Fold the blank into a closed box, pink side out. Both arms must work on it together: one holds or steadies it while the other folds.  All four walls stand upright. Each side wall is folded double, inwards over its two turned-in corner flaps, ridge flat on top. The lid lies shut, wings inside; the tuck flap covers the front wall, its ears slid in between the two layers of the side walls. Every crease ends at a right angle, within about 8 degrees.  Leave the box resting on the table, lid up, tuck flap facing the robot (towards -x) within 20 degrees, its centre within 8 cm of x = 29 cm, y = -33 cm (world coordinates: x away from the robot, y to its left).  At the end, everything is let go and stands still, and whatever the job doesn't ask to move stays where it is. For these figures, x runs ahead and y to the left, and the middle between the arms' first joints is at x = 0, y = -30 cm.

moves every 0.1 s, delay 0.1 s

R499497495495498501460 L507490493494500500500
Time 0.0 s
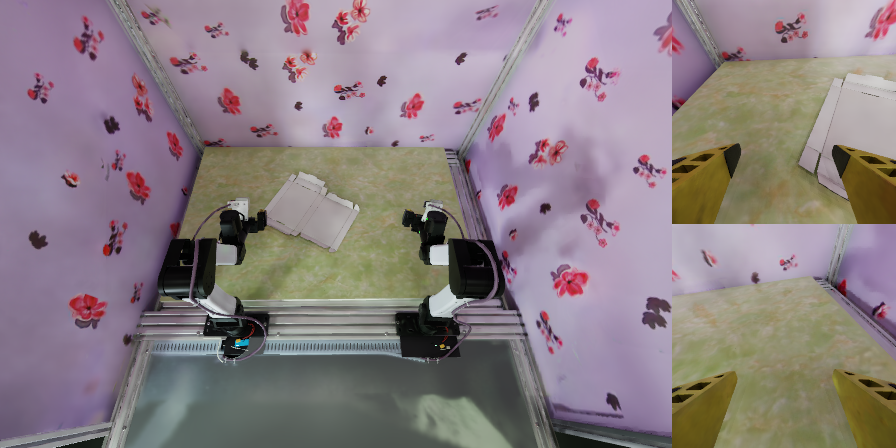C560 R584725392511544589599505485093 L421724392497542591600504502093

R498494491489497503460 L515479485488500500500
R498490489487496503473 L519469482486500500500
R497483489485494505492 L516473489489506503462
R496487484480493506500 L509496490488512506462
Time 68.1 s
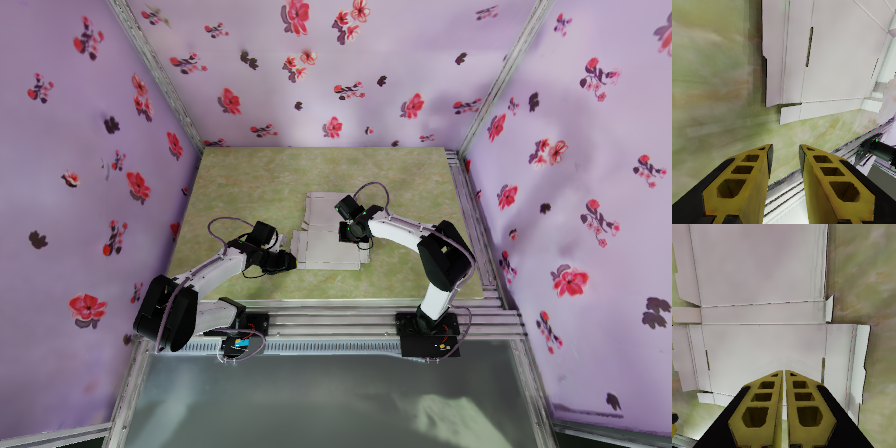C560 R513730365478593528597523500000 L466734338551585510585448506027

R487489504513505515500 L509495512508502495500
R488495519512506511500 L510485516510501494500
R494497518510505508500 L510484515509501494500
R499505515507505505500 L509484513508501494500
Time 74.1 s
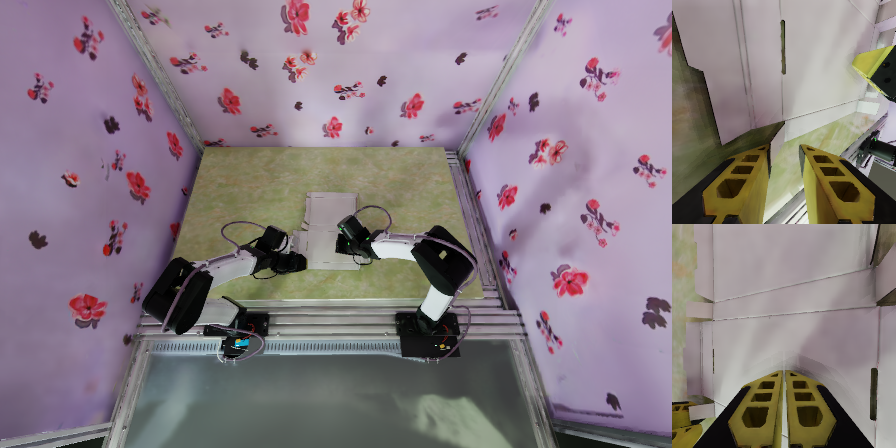C560 R507739363462584540592540502000 L475739341559580513581441497027

R509505502500502496500 L499501504499496503500
R509506502500502496500 L499501504500497503500
R509506501500502496500 L499501504500497503500
R509506502500502496500 L499501504500497503500
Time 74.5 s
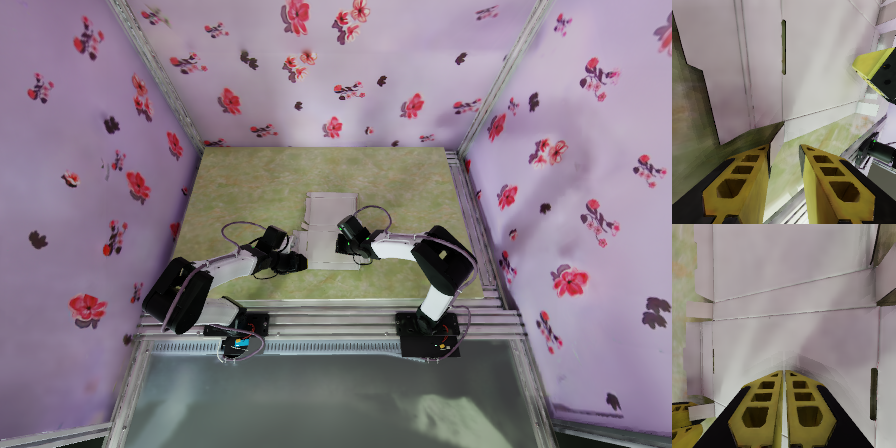C560 R507739363462584540592540502000 L475739341558580514581441498027

R509506502500502496500 L499500503500498502500
R509506502500502496500 L498500502
R509505502500502496500
R509506502500502496500
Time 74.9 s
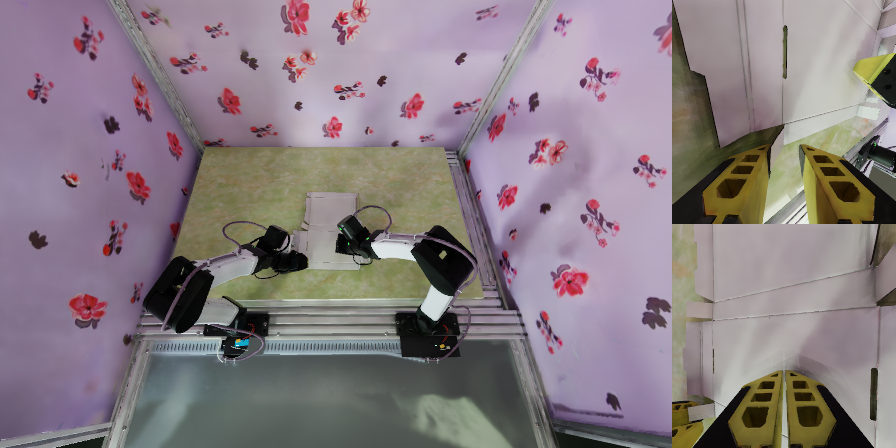C560 R507739363462584540592540502000 L475739342557581515582442500027

R509506501500502496500
R509505502500502496500 L499500499499500501480
R509505502500502496500 L499500499499500501480
R509506502500502496500 L500499499499501500491
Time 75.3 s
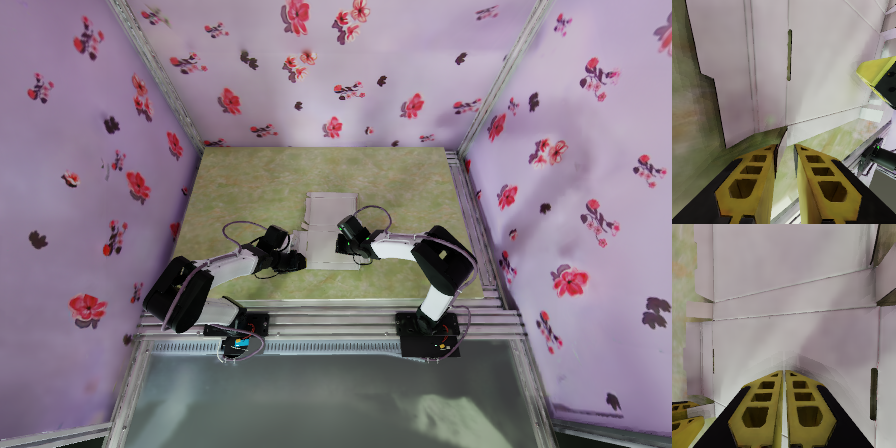C560 R507739363462584540592540502000 L475739342555582515583444500011

R509506502500502496500 L502498500
R509506501500502496500 L502498500
R509506502500502496500 L502498499
R509506502500502496500 L502499499500501499540
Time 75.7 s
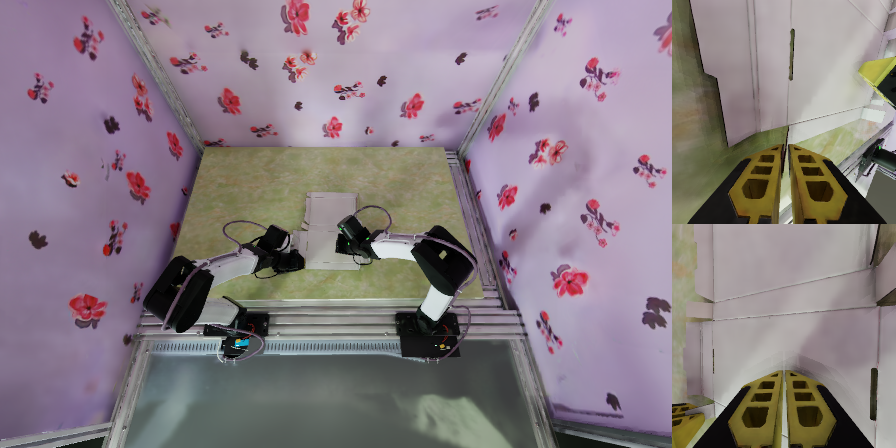C560 R507739363462584540592540502000 L474739342555582515583445501005

R509506502500502496500 L502499499500501499540
R509506502500502496500 L501499499501501499521
R509506501500502496500 L496505497
R509505501500502496500 L496506497
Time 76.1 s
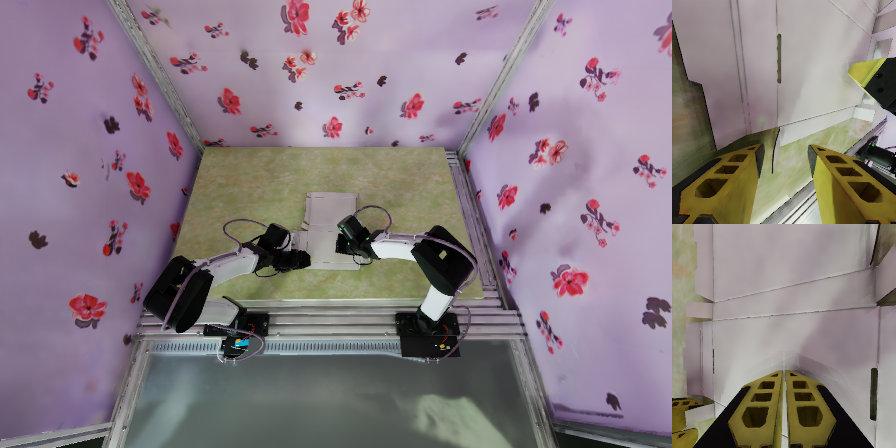C560 R507739363462584540592540502000 L476738342557581515582442499045

R509506502500502496500 L495506496
R509506502500502496500 L496506497500499509510
R509506502500502496500 L496507497500499516510
R509506502500502496500 L495509496500499522506
R509506502500502496500 L492510497499497526500
R509506502500502496500 L490510498499496527500
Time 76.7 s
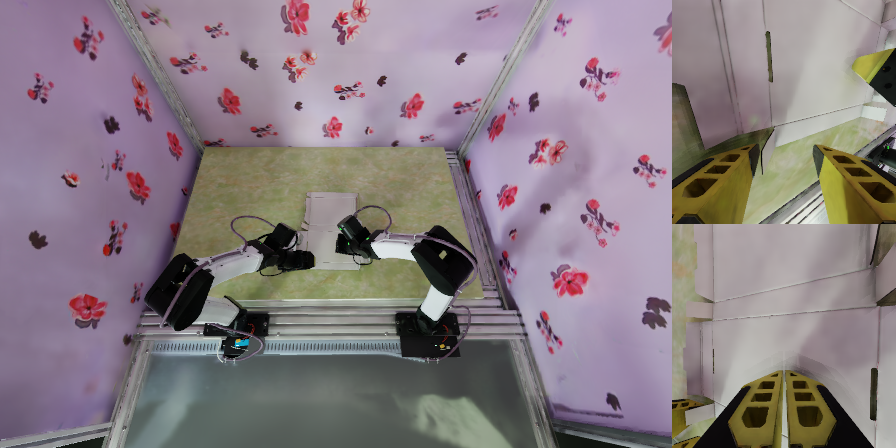C560 R507739363462584540592540502000 L478737342548586515588452495055

R509505502500502496500 L489509499499495527500
R509505502500502496500 L487508500500495527500
R509506502500502496500 L487507500500495528500
R509506501500502496500 L487505499501495528500
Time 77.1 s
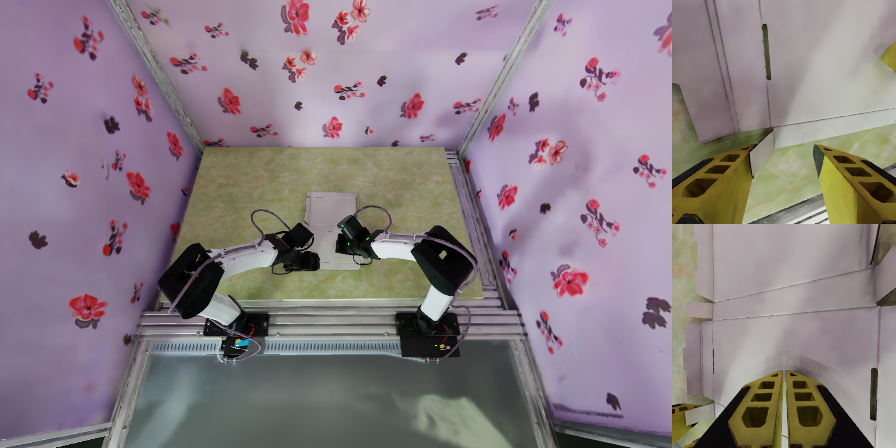C560 R507739363462584540592540502000 L479739342527595514596474494055

R509506502500502496500 L487504500501495528500
R509506502500502496500 L485503499501495521500
R509505502500502496500 L483503499501495514500
R509506502500502496500 L483502498501495509500
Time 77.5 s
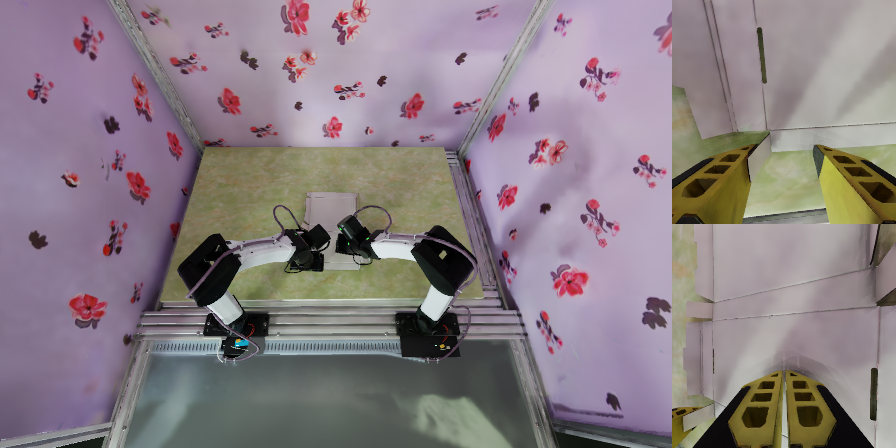C560 R507739363462584540592540502000 L479740342507599515600493495055

R509506502500502496500 L487501498501496507500
R509505502500502496500 L490501499501497505500
R509505502500502496500 L491501499501497505500
R509506502500502496500 L493501499500498504500
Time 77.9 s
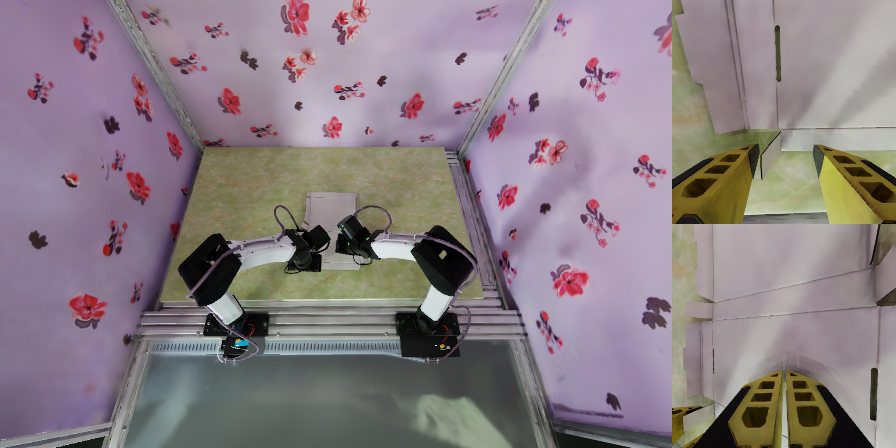C560 R507739363462584540592540502000 L477740342503599515600498497055

R509506502500502496500 L495501499
R509506501500502496500 L498501499
R509506502500502496500
R509506502500502496500
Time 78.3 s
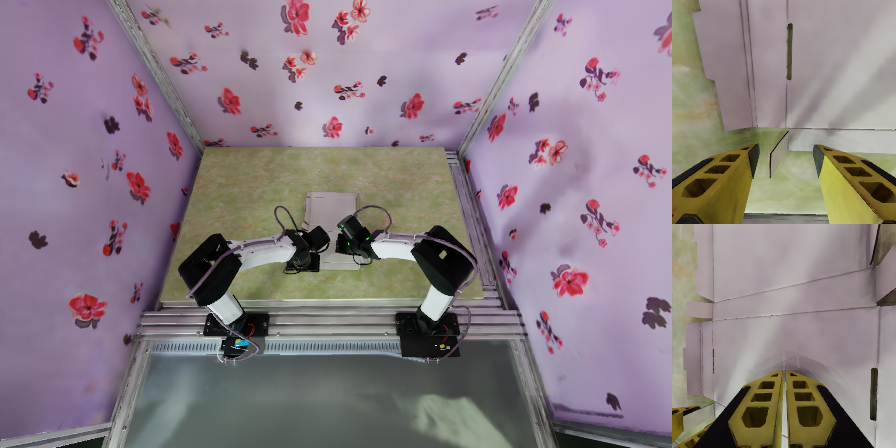C560 R507739363462584540592540502000 L475740342499599515600501499055

R509506502500502496500
R509506501500502496500
R509506502500502496500
R509505502500502496500 L501499501500500499460
R509506502500502496500 L501499500500500499460
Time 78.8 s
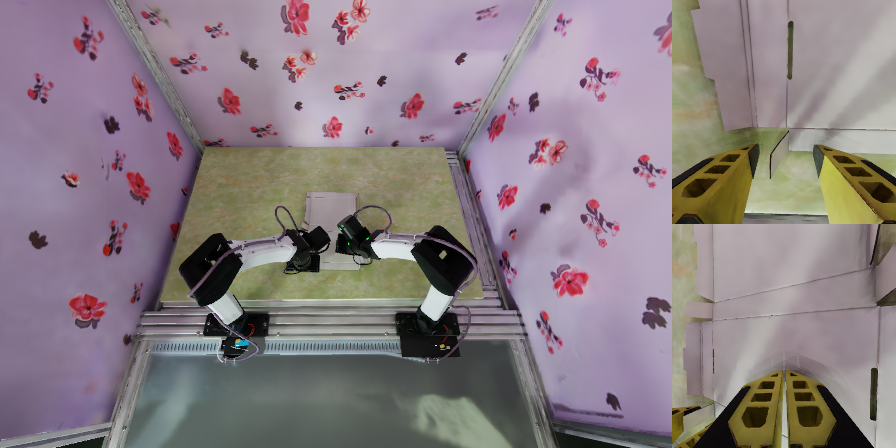C560 R507739363462584540592540502000 L475740342499599515600501499045

R509506501500502496500 L501499500500500499464
R509506502500502496500 L501499500500500499483
R509506501500502496500
R510506501500502496500
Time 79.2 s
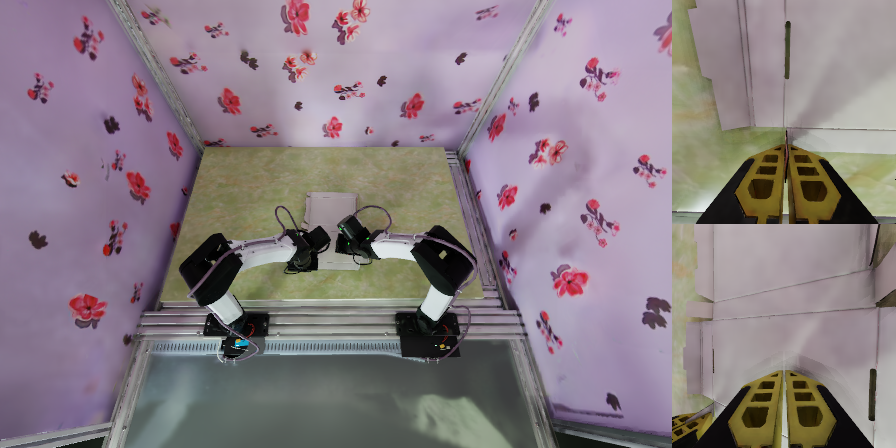C560 R507739363462584540591540502000 L475740342499599515600501499000

R510506501500502496500
R510506501500502496500
R510506501500502496500
R510506501500502496500
R510506501500502496500
R510506501500502496500
R510506501500502496500
R510506501500502496500
R510506501500502496500
R510506501500502496500
R510506501500502496500 L500499500492500500500
R510506501500502496500 L500498500484500500500
R510506501500502496500 L501497499477501500500
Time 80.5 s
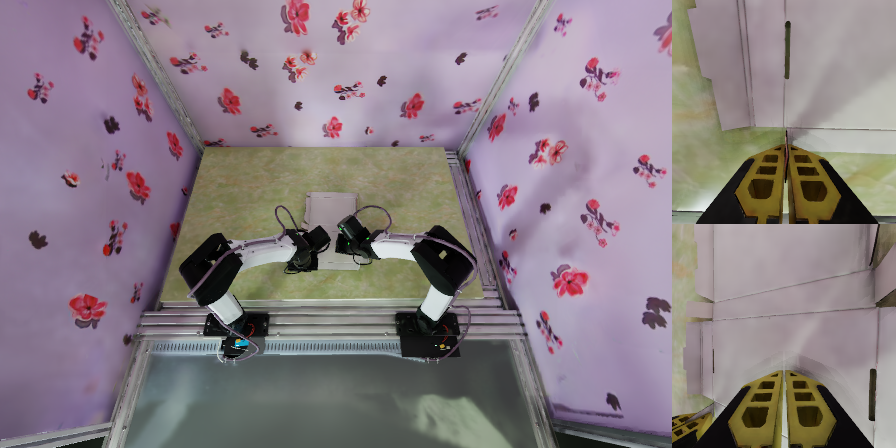C560 R507739363462583540591540502000 L475740342499599513600501499000

R510506501500502496500 L501497498474501500500
R510506500500502496500 L501497498473501499500
R510506500500502496500 L501496497473501499500
R510506499499502496500 L501497497472501499500
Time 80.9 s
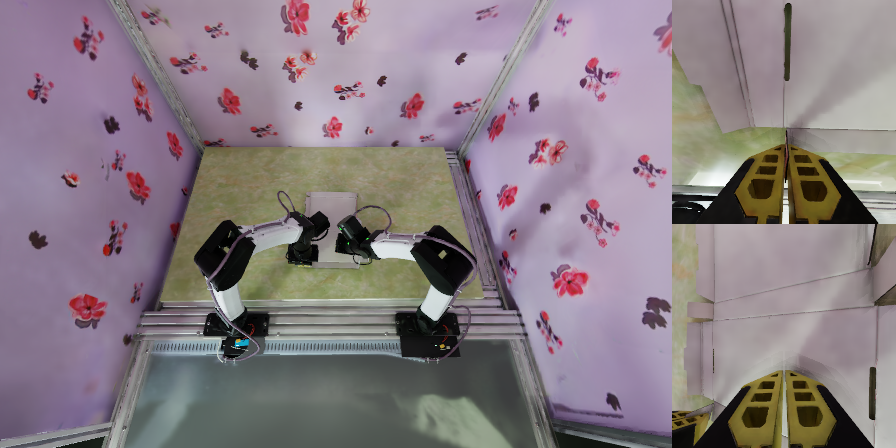C560 R507739364462583541591541502000 L476739343498599488600501499000

R510506499499502496500 L501497496472501499500
R509506498498502496500 L500497495471501499500
R509506498498501496500 L500497495471500499500
R509506498498501496500 L500498494478500499500
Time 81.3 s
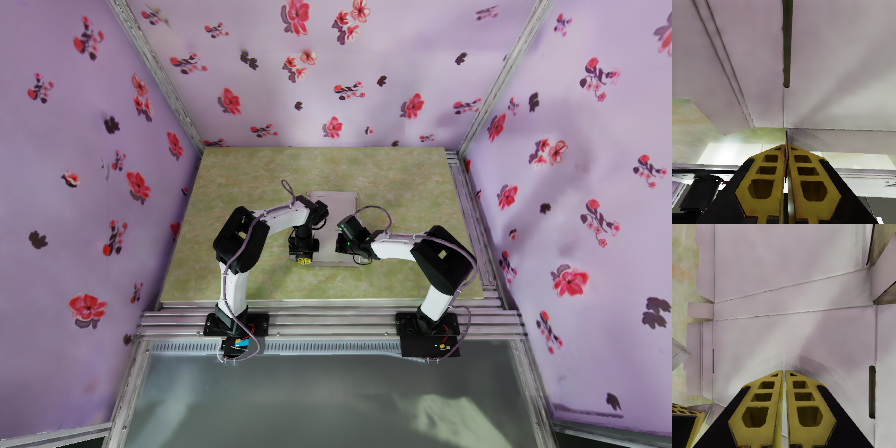C560 R507739364463583542592540502000 L476738344498593463600501498000

R508505498498501497500 L500499493486500499500
R507505498498501497500 L500500493492500499526
R507505498498501497500 L500500493493500500526
R507505498498501497500 L499501493493500500517
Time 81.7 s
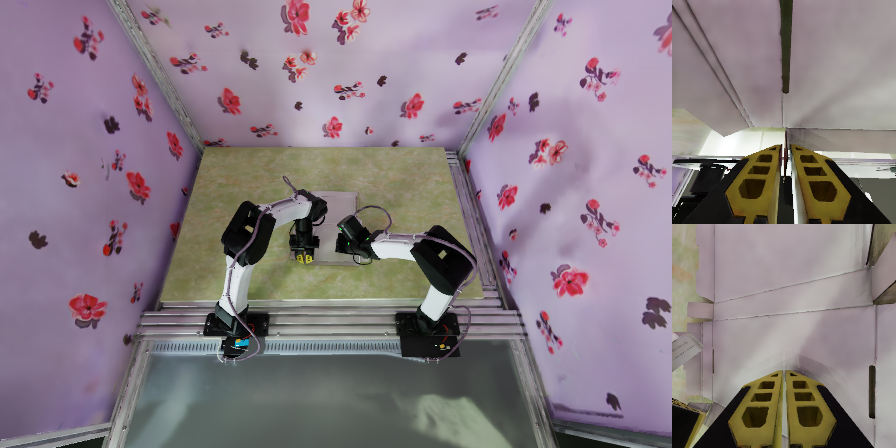C560 R507739364463583542592540502000 L476737344499589454600500498016

R507505498498501497500 L498501492493500501500
R507505498498501497500 L497501491494500501500
R507505498498501497500 L497500493495500501500
R507505498498501497500 L498476496
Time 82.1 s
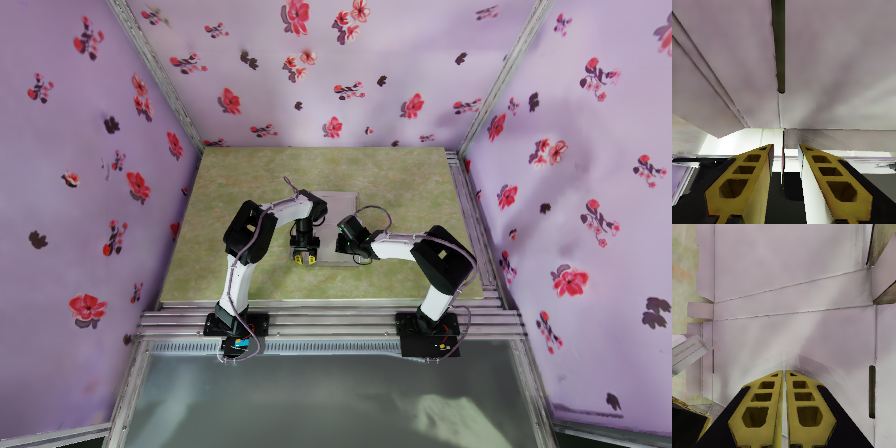C560 R507739364463583542592540502000 L476738343499587451600500498025

R507505498499501497500 L498455498
R507505498498501497500 L500458499504507499540
R508505498498501497500 L500470498508514498540
R508505498498501497500 L499481495512520497525
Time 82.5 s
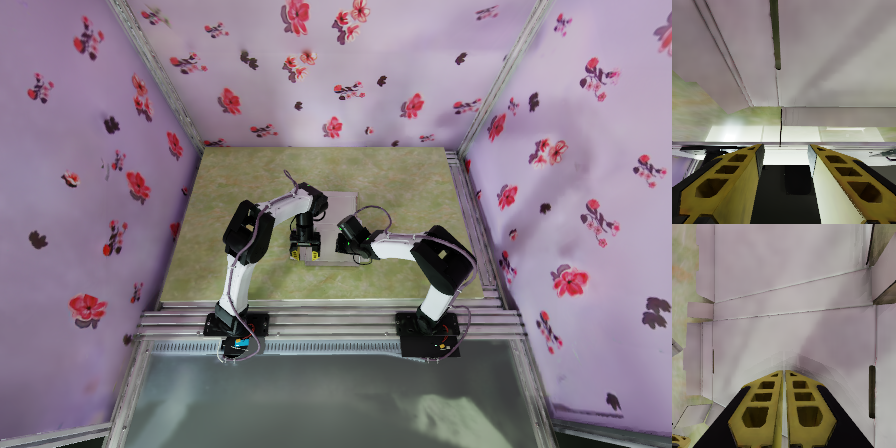C560 R507739364463583542592540502000 L477730344499586449600499497054

R507505498498501497500 L501487498516524497505
R507505498498501497500 L501489501518526496500
R508505498498501497500 L500492505520527495500
R507505498498501497500 L501496509521527494500
